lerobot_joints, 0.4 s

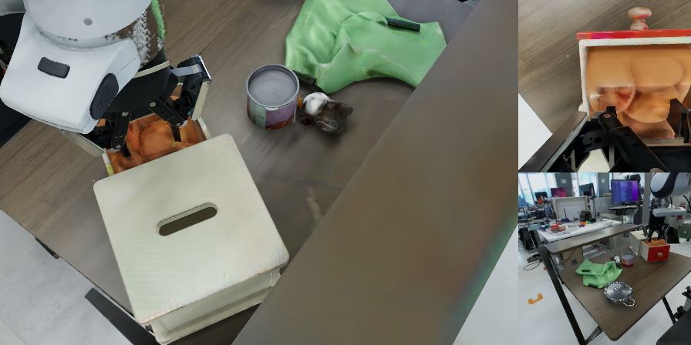R joints -15 46 7 -96 -7 141 19, 658 -96 97, -3 1 -100, 41 91 0, 49. Camera 923 -218 562, -30 33 -89, 74 68 0
{"j1.pos": -15.3, "j2.pos": 46.3, "j3.pos": 7.5, "j4.pos": -96.0, "j5.pos": -7.4, "j6.pos": 140.8, "j7.pos": 19.3, "grip.pos": 56}

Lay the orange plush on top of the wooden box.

{"j1.pos": -15.9, "j2.pos": 57.4, "j3.pos": 9.0, "j4.pos": -73.8, "j5.pos": -4.5, "j6.pos": 117.6, "j7.pos": 15.8, "grip.pos": 11}
